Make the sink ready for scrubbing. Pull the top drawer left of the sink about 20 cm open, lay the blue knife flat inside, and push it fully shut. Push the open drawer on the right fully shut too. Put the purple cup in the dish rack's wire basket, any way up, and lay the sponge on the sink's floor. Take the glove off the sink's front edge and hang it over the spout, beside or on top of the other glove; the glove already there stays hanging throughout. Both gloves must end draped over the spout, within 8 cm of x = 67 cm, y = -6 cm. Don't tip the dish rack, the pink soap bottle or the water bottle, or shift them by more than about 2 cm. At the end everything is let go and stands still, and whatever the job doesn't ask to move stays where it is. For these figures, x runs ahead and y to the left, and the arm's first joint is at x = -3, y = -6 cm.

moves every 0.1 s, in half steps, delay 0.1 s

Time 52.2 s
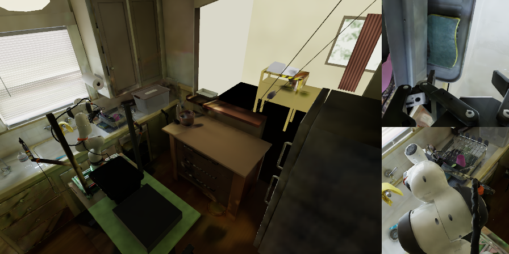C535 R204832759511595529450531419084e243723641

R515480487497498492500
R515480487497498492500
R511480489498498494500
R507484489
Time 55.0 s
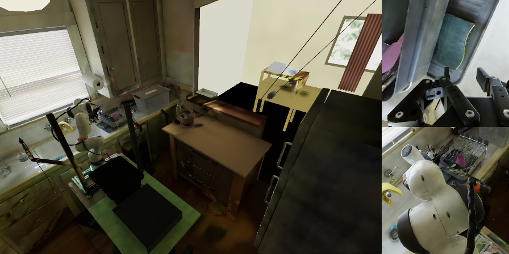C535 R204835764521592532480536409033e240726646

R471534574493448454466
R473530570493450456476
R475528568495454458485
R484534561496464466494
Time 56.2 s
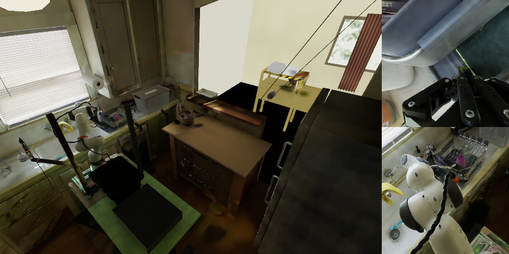C535 R203854779536585538528529408000e230743661

R517494459492498501500
R520492444490500501500
R521488434488500503500
R521488428484500505500
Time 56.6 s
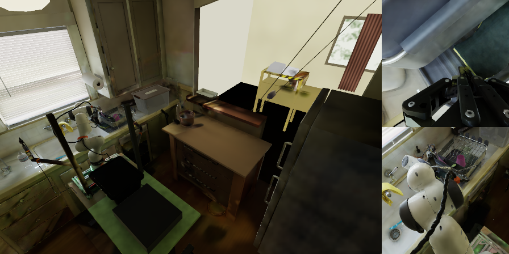C535 R206855774537586535529525408000e231741660

R521488424482500505500
R523490424482500505500
R525490424482502503500
R527490424482502503500
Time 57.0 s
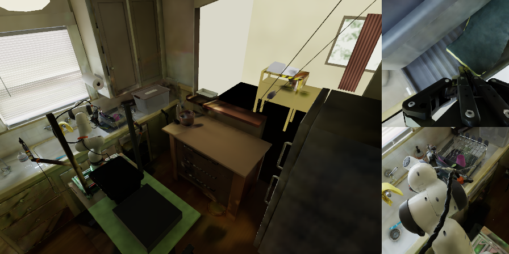C535 R208856766535589530530520407000e233737657

R529490426480502503500
R533490428480502503500
R535490429480502501500
R522480440484502501500
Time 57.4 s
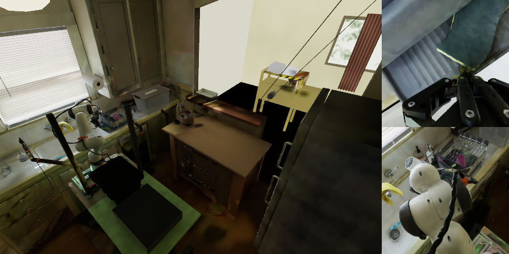C535 R212856759534591524530513406000e236733654

R506472449488502501500
R497472462492504501500
R496476470494504500500
R500484476494504500500
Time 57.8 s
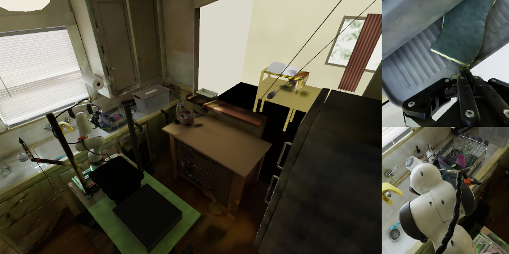C535 R213854755534592522531511406000e238731652

R502488478494504500500
R505490480494504500500
R505490480494504500500
R503488484
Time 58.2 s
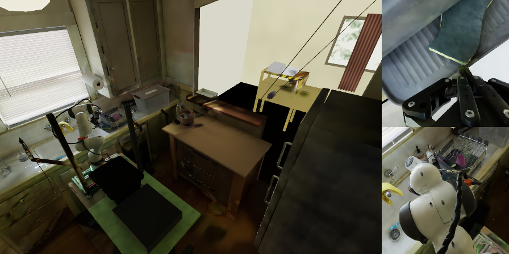C535 R213854754534592520530510405000e238731651

R501490488
R500494494
hold
hold
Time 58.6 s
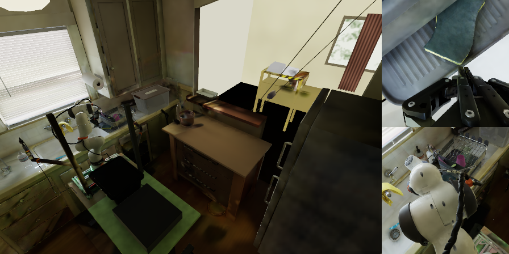C535 R213852753534592518529508405000e238730650

R498504500
hold
hold
R498502504
R500502504
R500502504
R500502504
R500502504
R500502504
R500502504
R500502504
R500502504
R500502504
R500502504
R498502504
R498500504
R498500504
R498500504
R498500504
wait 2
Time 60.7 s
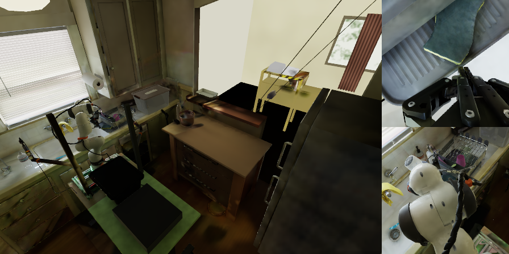C535 R213853752534592518529508405000e238730650

hold
hold
hold
R498490502501506492540
R496480506503510486540
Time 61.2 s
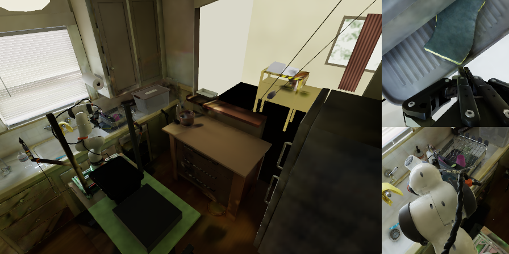C535 R213852753534592518529508405003e237730650

R495470508504516478540
R493460513506520472540
R499464518506520470540
R506470524508522467540
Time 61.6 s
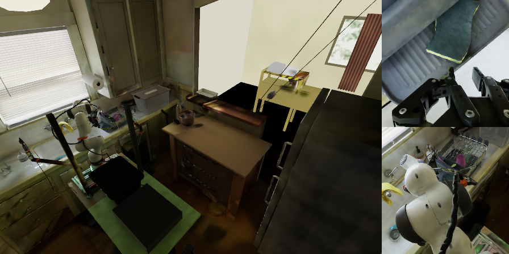C535 R211848753544588516522507403039e234732651

R516482531508520467540
R523492537508520469536
R527498538506520470527
R529500538506520472519
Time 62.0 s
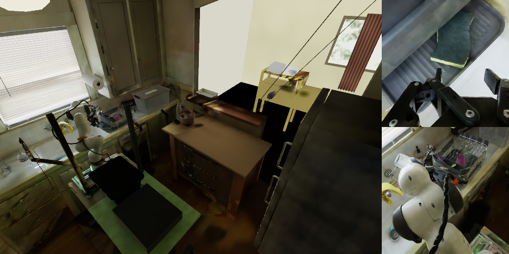C535 R213846756557581514514507401074e229737654

R532508534506516476510
R534514530507512479500
R536522522505508486500
R537524513503506490500
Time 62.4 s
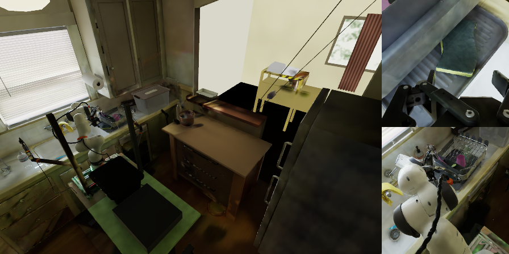C535 R217849760564576512509508401084e225743658

R535524510501504492500
R535524508502502494500
R533526510
R533528512
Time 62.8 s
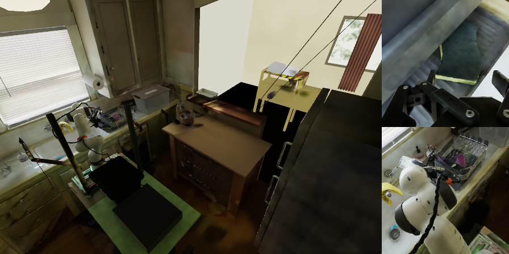C535 R220853760567574510507507400084e224745660

R525520510
R521512509
R514506505
R514506503
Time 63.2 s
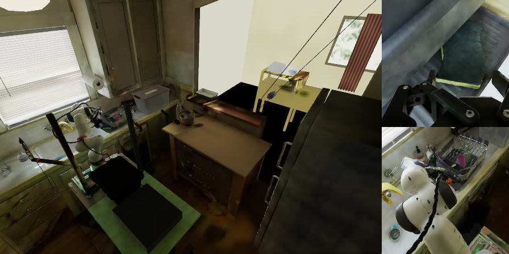C535 R222855761567574510507507401084e224747661

R514506503
R514506503
R512506501
R508504499
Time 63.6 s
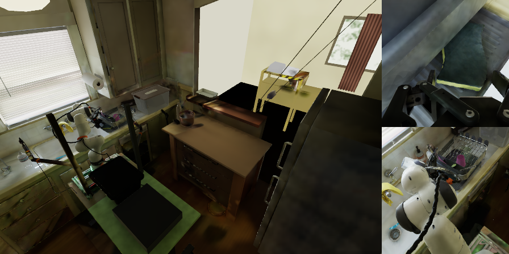C535 R224855762567573511507508401084e225747661

hold
R494498496
R494496496
R496496496
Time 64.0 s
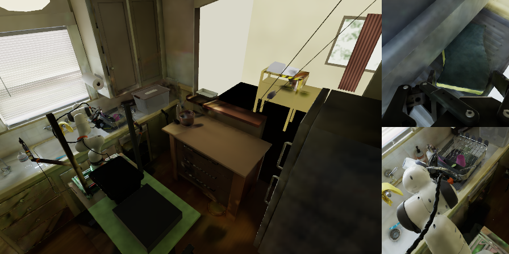C535 R224856762567573511508508401084e225747661

R500494498
R502494498
R502494498
R502494498
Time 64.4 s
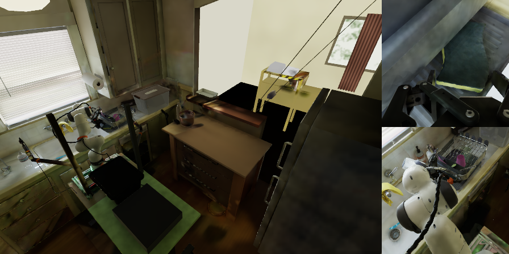C535 R224856762567573511508508401084e225746661

R502496498
R502498496
R502500496
hold
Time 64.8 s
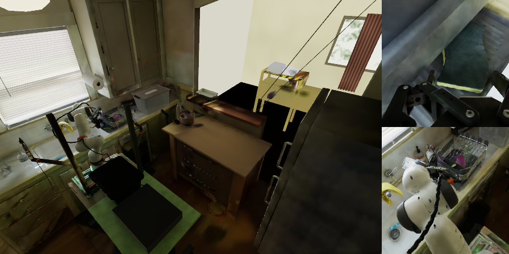C535 R224856762567574511507508401084e225746661

hold
hold
hold
R500500500500500500460
R500500500500500500460
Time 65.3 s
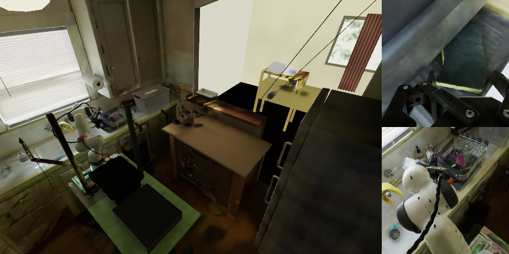C535 R224856761567574511507508401080e226746661

R500500500500500500460
R500500500500500500460
R500500500500500500460
R500502500500500500460
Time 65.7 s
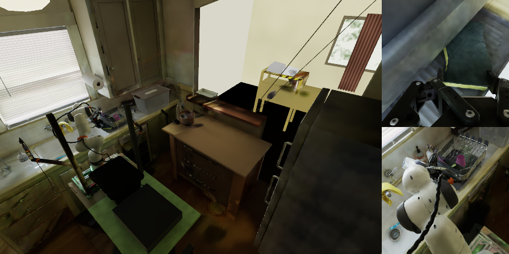C535 R224856761567574511507508401062e226746661

R500500500500500500460
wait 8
R493494486
R486488473
R480488445
R476486421
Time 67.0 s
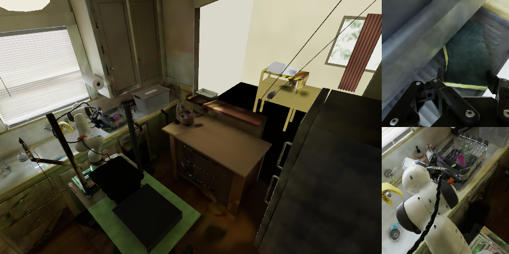C535 R223855759567574511508508401062e226744659

R475482401502498500490
R474476390502494502490
R474454380505478510490
R469436376505462518490
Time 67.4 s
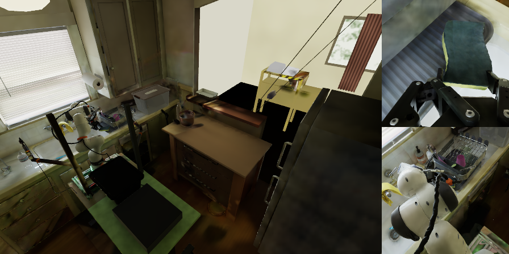C535 R218854746566574513511507401062e228736651

R469430372506454522490
R471428370506450524490
R467454378503454520490
R464480390503458514490
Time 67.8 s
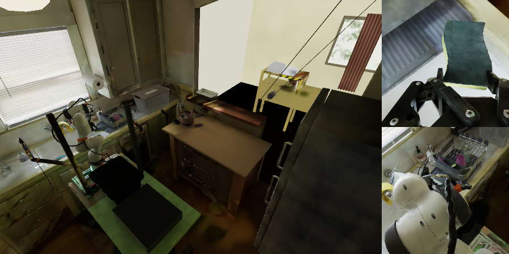C535 R211845730554579529533512406062e236723637

R453520407503466508490
R440552422502472502490
R425588431504476498490
R412612440504478494490
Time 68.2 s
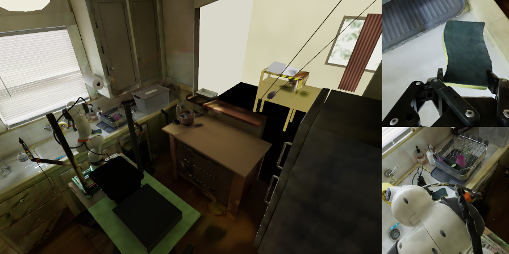C535 R204848716546580538548514413062e239719629

R404630445505480492490
R398640449505482490490
R395644455505482490490
R389642462505482490490
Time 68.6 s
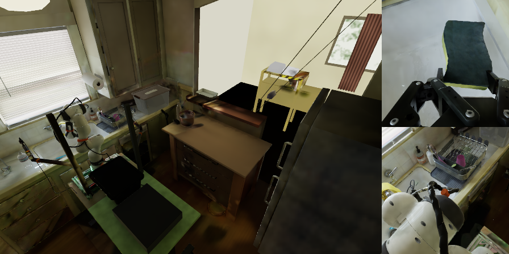C535 R192866704545577545558512420062e228725633

R394638473505486490490
R403634485503492490490
R420630508501502490490
R434628527499510488490
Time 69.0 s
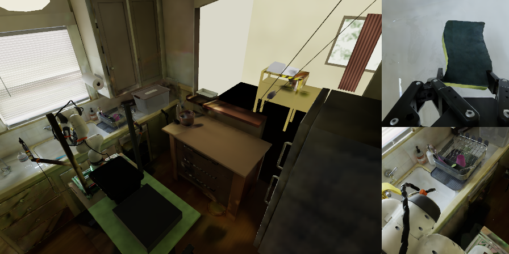C535 R179884697545576548565510424062e214737639

R448616538499514490490
R458604537497518490490
R472586528497514492490
R481568521500510494490
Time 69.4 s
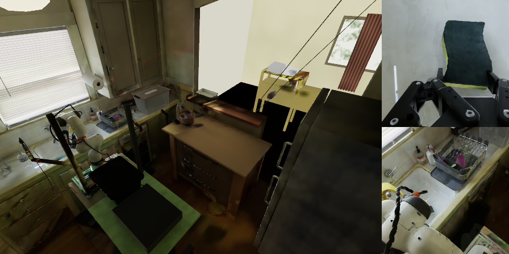C535 R173898700549575544561507421062e205749644

R487546517500506494490
R493528513500506494490
R495514512500506496490
R497508510500506496490
